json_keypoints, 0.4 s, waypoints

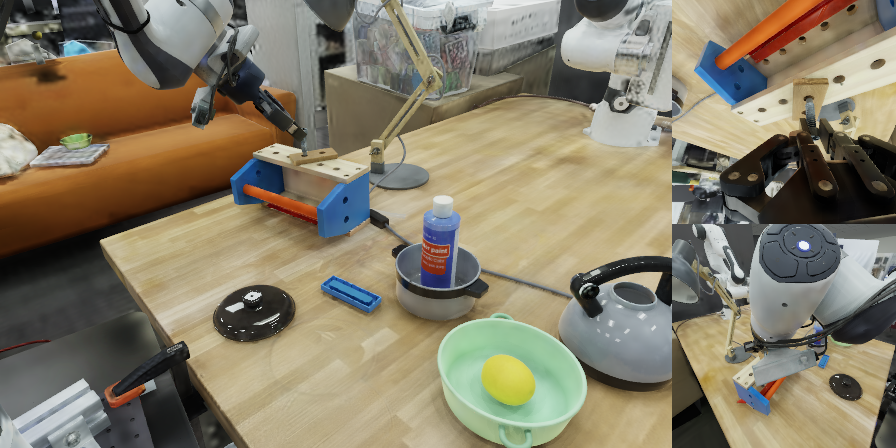R 533 424 180, 63 -18 -76, 27 96 0, 18. Camera 169 -337 451, 43 75 -49, 85 -52 -5
{"arm": {"points": [457.7, 444.8, 271.5, 527.6, 405.3, 180.3, 538.1, 442.1, 180.4]}}

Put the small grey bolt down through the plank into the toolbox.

{"arm": {"points": [457.6, 445.0, 265.5, 529.9, 413.9, 174.4, 535.4, 433.1, 174.4]}}
